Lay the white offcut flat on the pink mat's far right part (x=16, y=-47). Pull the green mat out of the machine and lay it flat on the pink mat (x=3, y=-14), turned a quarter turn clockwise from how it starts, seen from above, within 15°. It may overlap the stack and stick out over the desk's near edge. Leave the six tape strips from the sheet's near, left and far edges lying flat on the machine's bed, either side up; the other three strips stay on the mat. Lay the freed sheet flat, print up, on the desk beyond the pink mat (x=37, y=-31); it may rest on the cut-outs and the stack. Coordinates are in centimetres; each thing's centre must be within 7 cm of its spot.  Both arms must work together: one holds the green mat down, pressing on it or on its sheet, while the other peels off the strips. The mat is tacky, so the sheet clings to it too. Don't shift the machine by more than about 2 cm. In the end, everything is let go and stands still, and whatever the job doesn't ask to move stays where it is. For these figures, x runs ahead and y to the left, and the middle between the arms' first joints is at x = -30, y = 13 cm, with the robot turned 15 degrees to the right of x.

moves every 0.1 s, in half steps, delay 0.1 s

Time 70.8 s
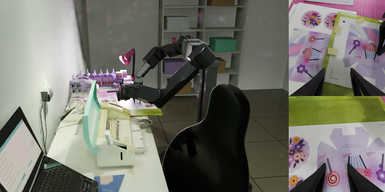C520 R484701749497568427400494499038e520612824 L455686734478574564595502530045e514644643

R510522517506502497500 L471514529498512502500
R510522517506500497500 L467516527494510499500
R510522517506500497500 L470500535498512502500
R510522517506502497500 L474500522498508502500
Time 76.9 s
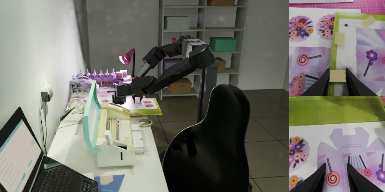C520 R484701749497568427400494499038e520612824 L448700743485573567598504518028e505631665

R510522517506502497500
R510522517506502497500
R510522517506502497500
R510522517506502497500
R510522517506502497500
R510522517506502497500
R510522517506502497500
R510522517506502497500
R510522517504502496500
R510522517506502497500
R510524517506502497500
R510522517506500497500
R510522517507500495500
R510522517506502497500
R508522517506502497500
R510522517506502497500
R510522517506502497500
R510522517506502497500
R510522517506502497500
R510522517506502497500
R510522517506502497500 L500494498
R510522517506502497500 L502490498
R510522517506502497500 L502484498
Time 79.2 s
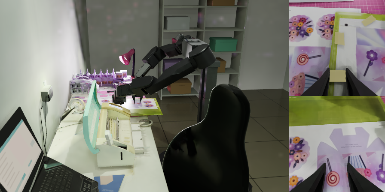C520 R484701749497568427400494499038e520612824 L448700743485574565598504518028e505632664

R510522517506502497500 L500482496
R508522517506502497500 L498478498
R508522519506502497500 L498474502
R506522519506502497500 L498466504
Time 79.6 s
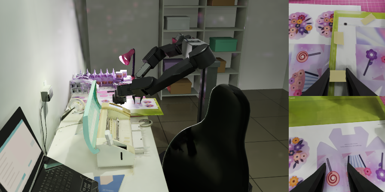C520 R485701749497568427400494498038e520613824 L449700742485576563598504519028e505633662

R506524521506502497500 L495460506506502503500
R506524521506502497500 L495462510506502503500
R506524521506502497500 L491470509506500503500
R506524521506502497500 L489474507508500503500
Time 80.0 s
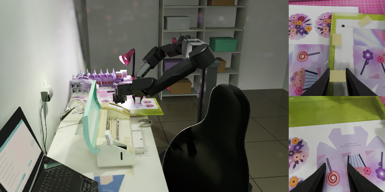C520 R485701749498568427400495498038e520613824 L450698742486577563598503518028e506633661

R506522521506502497500 L489474505506500503500
R506522521506502497500 L488476503
R504522520506502497500 L488476503506498503500
R504522520506502497500 L490478503
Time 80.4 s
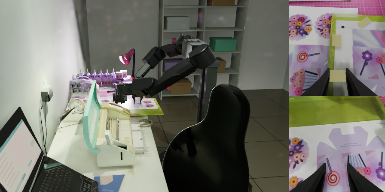C520 R485701749498568426400495498038e520613824 L450697742486576564598503518028e506633661

R504522520506502497500 L492484501
R504522520506502499500 L494490499
R504522520508502499500 L494492499
R506522521508502497500 L494494499
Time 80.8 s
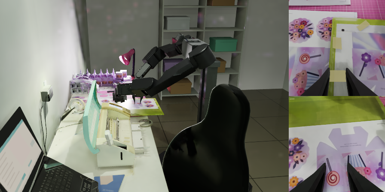C520 R485701749498568426400495498038e520613824 L449696743486575565598503518028e506633660

R506522519506502497500 L496496500
R506522519506502497500
R506522521506502497500
R506522521506502497500
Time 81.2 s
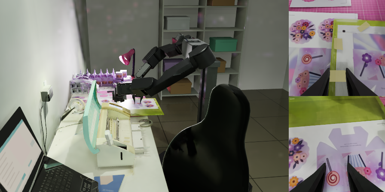C520 R485701749498568426400495498038e520613824 L449695743485575565598503518028e505633659

R504522520508504497500
R504522520508504497500 L500474498
R506522519506502497500 L502448498
R506520519506502499500 L510444477504490504500
R506522519506502499500 L522458456504482504500
R506522519506502497500 L541480454506486501500
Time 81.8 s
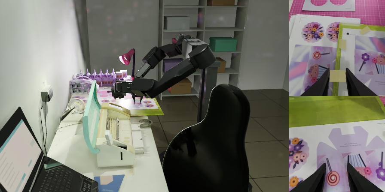C520 R485701749498568427400495498038e520613824 L448685736479575562596505527028e508637650

R506522519506502497500 L547490454506484499500
R506522519506502499500 L543480456506480501500
R506522521506502499500 L540480458506482503500
R506522521506502497500 L541488452504480500500
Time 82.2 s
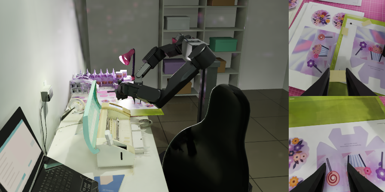C520 R485701749498568426400495498038e520613824 L454684724470575559590503542028e518647636

R506522519506502497500 L539488448504478500500
R506522521506502497500 L539488454504482502500
R506522519506502497500 L537490449502480502500
R506522521508502497500 L538486445502476500500
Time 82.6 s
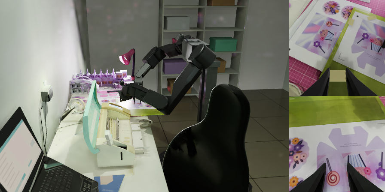C520 R485701749498568426400495498038e520613824 L459682713460575553582502558028e528654627

R506522521506502497500 L537488449502480500500
R506522521506502497500 L537492449502480500500
R504522520506502497500 L536490443502476500500
R506522521508504497500 L537490449502480502500
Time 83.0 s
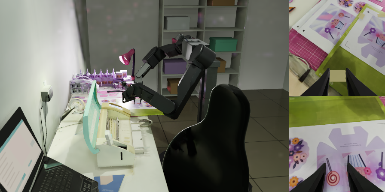C520 R485701749498568426400495498038e520613824 L464679701452575546570501571028e538659620

R504522520508504499500 L537492447502478502500
R506522519506502499500 L538490443502476500500
R506522517506502499500 L537490447502480500500
R506522519506502497500 L532492443500480500500
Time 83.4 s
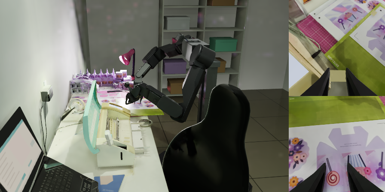C520 R485701749498568427400495498038e520613824 L470678689445574537557501582028e548662615

R506522519506502497500 L530492439500478500500
R506522521506502497500 L530494439502478500500e556514481
R506522521506502497500 L527502434500480500500e554510477
R506522521506502499500 L519506434502484498500
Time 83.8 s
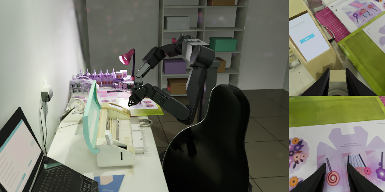C520 R485701749498568426400495498038e520613824 L474676676440574529543500590028e556663609

R506522521506502499500 L513508425500484500500
R506522521506502497500 L506512420500484500500
R506522519506502497500 L505518428500490498500
R506522521506504497500 L501520428498490498500
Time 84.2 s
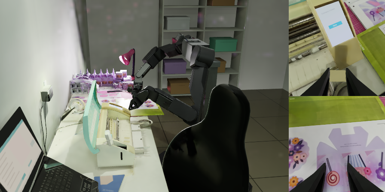C520 R485701749498568426400495498038e520613824 L475677662436573524535500594028e564661603

R506522521506504497500 L503518452496492498500
R506522521506502497500 L505526452499494494500
R506522519506502497500 L502526444502492496500
R506522521506504497500 L498530413496486496500
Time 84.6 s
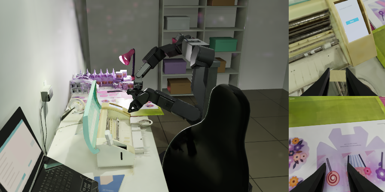C520 R485701749498568426400495498038e520613824 L473678652434572521530500595028e568658598

R506522521506504497500 L500534414497488494500
R506522519506502497500 L500532422498490496500
R506522519506502497500 L500530420498488496500
R506522521506504497500 L502532418499488494500e528490485
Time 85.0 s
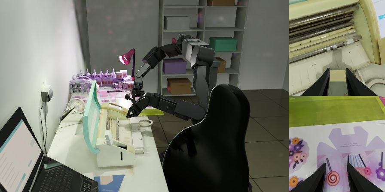C520 R485701749498568426400495498038e520613824 L472681636433573516523500597028e572654593

R506522521506504497500 L502532420499490494500e525490486
R506522521506502497500 L502532422500490496500
R506522519506502497500 L504528444498492496500
R506522521506504497500 L505528452499494494500
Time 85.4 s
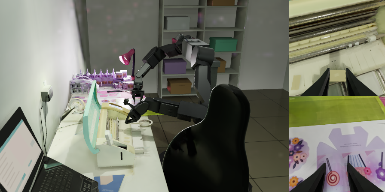C520 R485701749498568426400495498038e520613824 L471683622433573512518500598028e576652590

R506522521506504497500 L504526462
R506522519506502497500 L505526452
R506522519506502497500 L507524454496496496500
R506522521508504497500 L505522468
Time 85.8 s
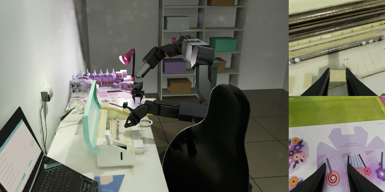C520 R485701749498568426400495498038e520613824 L470685617433574512518500598028e576650588

R506522521506504497500 L506520482
R506522519506502497500 L507522487
R506522519506502497500 L507524491
R506522521506502499500 L507528491
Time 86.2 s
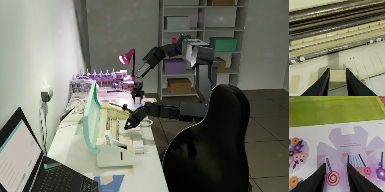C520 R485701749498568427400495498038e520613824 L470687614433574511517500598028e577649587

R506522521506502499500 L509530493
R506522521506502497500 L511532495
R506522519506502497500 L510530497
R506522521506504497500 L510526499
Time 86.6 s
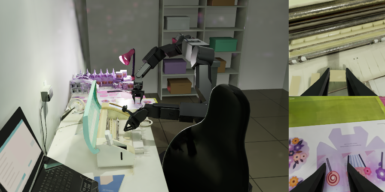C520 R485701749498568426400495498038e520613824 L469689612433573511517500599028e577649587

R506522521506504497500 L510522501
R506522521506502497500 L510518505
R506522519506502497500 L510518505
R506522521506504497500 L510518505
R506522521506504497500 L510518505
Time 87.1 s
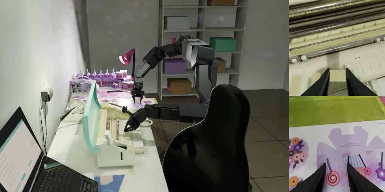C520 R485701749498568426400495498038e520613824 L470689612433574511517500599028e577649587

R506522519506502497500 L508516505
R506522519506502497500 L504510502
R506522521506504497500 L502506502
R506522521506504497500
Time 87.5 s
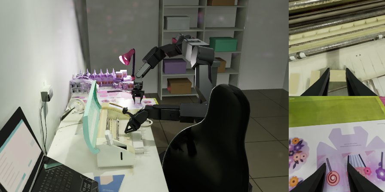C520 R485701749498568426400495498038e520613824 L470691612434575511516500599028e577649587

R506522521506502497500
R506522519506502497500
R506522521506504497500
R506522521506504497500 L500500502502500500518
R506522519506502497500 L500500500502500500518
R506522519506502497500 L500500500500500500512
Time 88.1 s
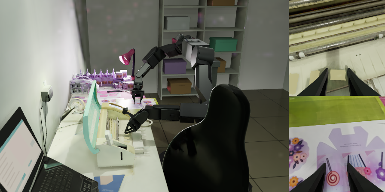C520 R485701749498568426400495498038e520613824 L471691612434575511517500599044e577649587

R506522521506504497500
R506522521506504497500
R506522519506502497500
R506522519506502497500 L500478502
R506522521506502497500 L500456502
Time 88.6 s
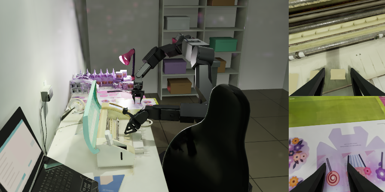C520 R485701749498568426400495498038e520613824 L471692612436576511517500599045e578649587

R506522519506502497500 L503444528501506506500
R506522521506504497500 L507440549501512512500
R506522521506504497500 L510454543501510510500
R506522519506502497500 L517476548501510508500
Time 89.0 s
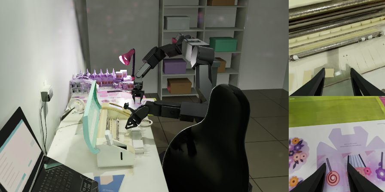C520 R485701749498568426400495498038e520613824 L472685619434574515521499598045e578649587

R506522519506502497500 L520484558501512508500
R506522521506504497500 L523488573501516508500
R506522521506504497500 L522490585503518508500
R506522519506502497500 L523492589505518509500
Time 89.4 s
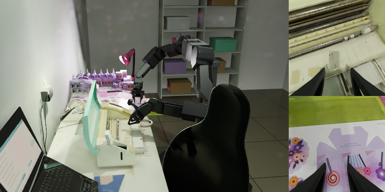C520 R485701749498568426400495498038e520613824 L476683628433571520528500596045e580651588

R506522519506502497500 L526490587505516509500
R503512510506504497500 L526490585505516509500
R502504502506504497500 L526488587505518509500
R501494494506502499500 L526490585503516508500
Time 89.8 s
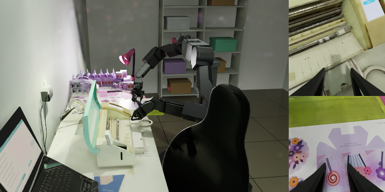C520 R485701749498569428400496499038e520613824 L481683645432567529539500592045e582655592

R501484494 L524490585505516509500e505530531
R501476494 L525490589507518507500
R501468494 L524492585505516509500
R501454494 L524494581503514508500
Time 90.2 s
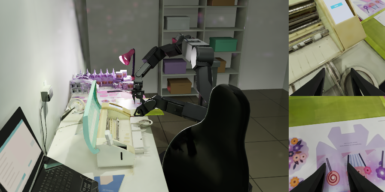C520 R485701749498572431400497500038e520611824 L485683659432563536548501588045e582660597

R499440494 L524498583505514507500
R493430489494498503500 L524500585505514507500
R479448492494496503500 L520504582506512505500
R462466494496494504500 L520508582506512505500
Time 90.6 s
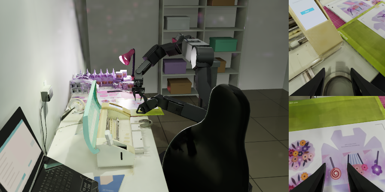C520 R487694750501572431400499498038e520608825 L489684674433560543555501584045e581665604

R446476501498496504500 L518510582504510504500
R423482506499494506500 L518516578504510504500
R413482509501492506500 L516518580504510502500
R402484512501494506500 L517526574502508500500
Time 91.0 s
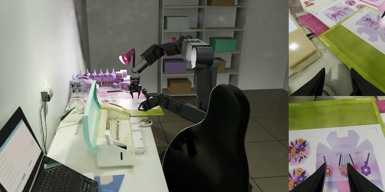C520 R478692751506572431400499491038e516607821 L492686689433556549560502580045e580670612

R404484515501494506500e458502458 L517522576504508502500
R404486517504496504500e457502451 L517524576502510502500
R402480512500496504500 L517524574502510500500
R402482512501494506500 L510526559502506500500e500518544
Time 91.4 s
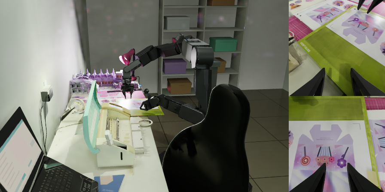C520 R463692754511573433402499482038e507607811 L495691703435554553565502576045e579674620

R404486513503496506500 L508526545502504502500e502514536
R420494516504498502500 L509530533
R449492511 L508524519
R469508507 L503524510
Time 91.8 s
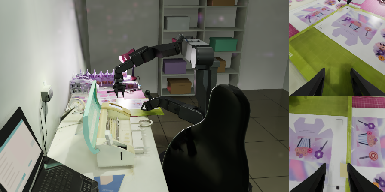C520 R450692756513575435402498478038e498607799 L497695710436554555566502575045e579676625

R486518503 L499526506
R487526505 L502534502
R495514493 L504522504
R498506496 L502516502
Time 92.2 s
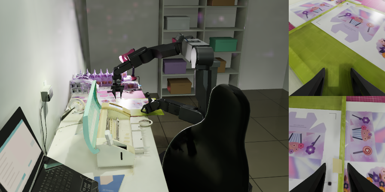C520 R448695757511575435402497479038e496608795 L496700709436554555566502575045e579676625

R496496498 L502514502
R496494498 L502518500
R496494496 L504520498
R496494496 L504518496
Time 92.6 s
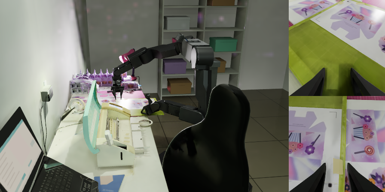C520 R448696757511575435402497479038e496608794 L496701710435552556566502575045e580676625

R496494496 L507524493
R496494498 L507526491
R498496498 L509526491496502496500
R498496498 L509524493496502496500
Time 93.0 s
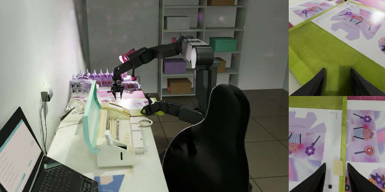C520 R448696757511575435402497479038e496608794 L496701710435550557566502575045e580676625

R498496498 L507524491494502495500
L507524489494500495500
L507524489494500495500
L507524491494500495500
L507524491494500495500
L507522491494500495500
L507522491494500495500
L507522491494500495500
L507522491494500495500
L507522491494500495500
L507522491494500495500
L507522491496500496500
R500510502 L507522491494500495500
R497518506 L507522491494500495500
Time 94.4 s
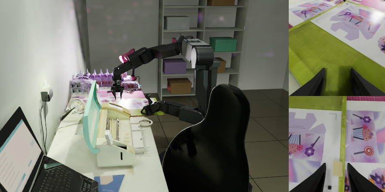C520 R447695756511574434402496479038e495609794 L496701710435550557567502575045e580676625

R497522508 L507522491494500495500
R503528508 L507522491494500495500
R505528511 L507522491494500495500
R503522508 L507522491494500495500
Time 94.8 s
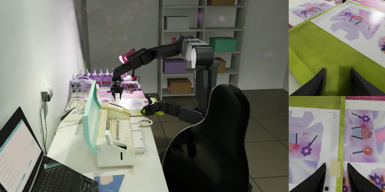C520 R446698757511574433402496479038e495610792 L496701710435550557567502575045e580676625

R503522506 L507522491494500495500
R504522504 L507522491494500495500
R506522505 L507522491494500495500
R506516505 L507522491494500495500
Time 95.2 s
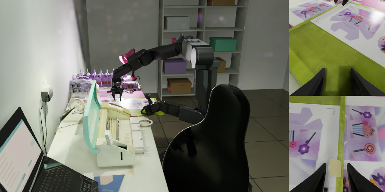C520 R446700757510574433402496480038e494612790 L496701710435550557567502575045e580676625

R506512505 L507522491494500495500
R506512505 L507522491494500495500
R506510503 L507522491494500495500
R506510503 L507522491494500495500
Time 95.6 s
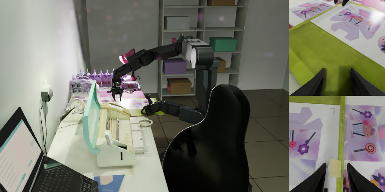C520 R446700757511574433402496480038e494612789 L496701710435550557567502574045e580676625

R506510503 L507522491494500495500
R506510503 L507522491494500495500
R506508503 L507522491494500495500
R506508503 L507522491494500495500
R506508503 L507522491494500495500
R506508503 L507522491494500495500
R506508503 L507522491494500495500
R506508503 L507522491494500495500
R506508503 L507522491494500495500
R506508503 L507522491494500495500
R506508503 L507522491494500495500
R506506503 L507522491494500495500
R506508503502500498495 L507522491496500496500
R506506503502500498495 L507522491496500496500
R504506502500500500492 L507522491494500495500
R502506502500500500492 L507522489494500495500
R502506502502500500492 L507522491494500495500
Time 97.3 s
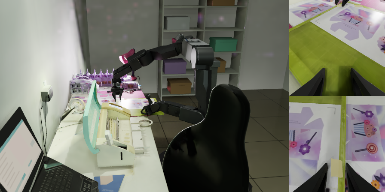C520 R447700757511574433402497480028e494612789 L496701710435550557567502574045e580676625

R502506502502500500492 L507522489494500495500
R500506502502500502492 L507522491494500495500
R500506504502500502492 L507522491494500495500
R504506504502500500492 L507522491494500495500
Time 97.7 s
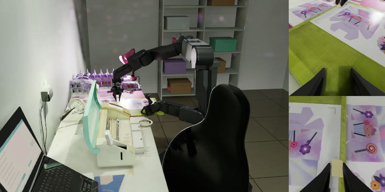C520 R446700757511574433402495479020e494612789 L496701710435550557567502574045e580676625

R506506505502500498492 L507522489494500495500
R506506505502502498495 L507522491494500495500
R504506504502500498495 L507522491494500495500
R506506505500500498506 L507522491494500495500
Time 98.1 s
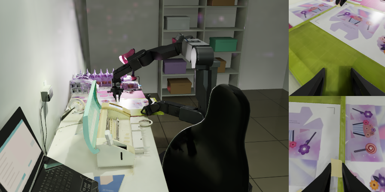C520 R446700757510574433402496480019e494612789 L496701710435550557567502574045e580676625

R506506505 L507522491494500495500
R500498502 L507522491494500495500
R496490502 L507522491494500495500
R494486501 L507522491494500495500
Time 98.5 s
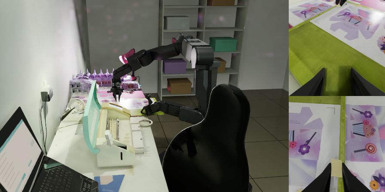C520 R446700757511574433402496480019e494612789 L496701710435550557567502574045e580676625

R494482501 L507522491494500495500
R494476499 L507522491494500495500
R494470499 L507522489494500495500
R492464499 L507522489494500495500
